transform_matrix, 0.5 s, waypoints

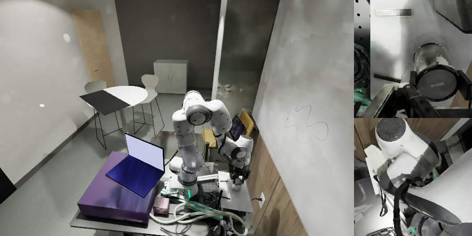R 336 37 138, 0 -16 -99, 99 17 -3, 58. Camera 26 -770 1091, -11 85 -51, 99 13 0
matrix: -0.171 0.985 -0.001 0.336 0.972 0.168 -0.162 0.037 -0.159 -0.029 -0.987 0.138; gripper: 0.058

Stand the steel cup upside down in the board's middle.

matrix: -0.180 0.984 -0.014 0.335 0.972 0.176 -0.157 0.042 -0.152 -0.041 -0.988 0.138; gripper: 0.018
